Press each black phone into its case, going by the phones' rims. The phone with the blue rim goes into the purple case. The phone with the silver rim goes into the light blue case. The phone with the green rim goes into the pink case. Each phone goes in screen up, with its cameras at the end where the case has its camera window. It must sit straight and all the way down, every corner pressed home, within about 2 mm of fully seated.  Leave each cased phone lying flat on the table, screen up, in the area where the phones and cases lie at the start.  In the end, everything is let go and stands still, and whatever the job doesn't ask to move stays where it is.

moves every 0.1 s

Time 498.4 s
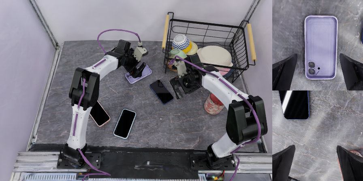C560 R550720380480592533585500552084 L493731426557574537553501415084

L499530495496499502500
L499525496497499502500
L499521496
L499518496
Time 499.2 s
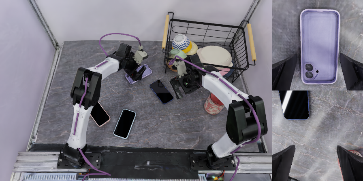C560 R550720380480592533585500552084 L493738425555576535554500416084

L500504499
L501498501
L501496501
L501496501
L500497501
L500497501
L500497501
L500497501
L500497501
L500497501
L500497501
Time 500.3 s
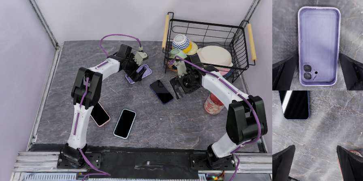C560 R550720380480592533585500552084 L493739424555576535554499416084

L500497501501500499489
L500497501501500499489
L500497500501500499492
L500497500
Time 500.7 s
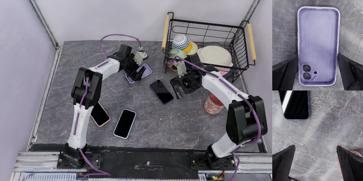C560 R550720380480592533585500552084 L493739425555576535554499416076

L500498500
L500498500
L500498500
L500498500
L500486499
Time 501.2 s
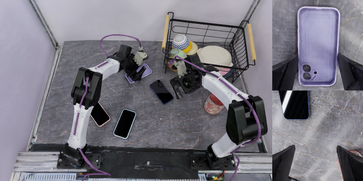C560 R550720380480592533585500552084 L493739425555576535554500416076

L500474498500501500500
L501468489500509500500
L502462480500516500500
L505462471501523499500
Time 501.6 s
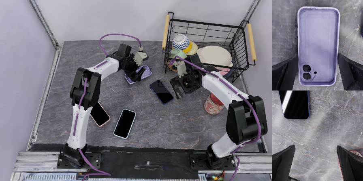C560 R550720380480592533585500552084 L492736421556577530549498413076

L507467465502527499500
L507476460502530499500
L507487453500531500500
L507496447498532500500
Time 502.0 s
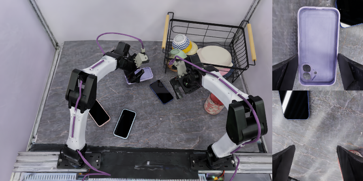C560 R550720380480592533585500552084 L494729413563576519528501404076

L507498445498532500500
L507497445498532500500
L506493447499532499500
L506492448499532499500
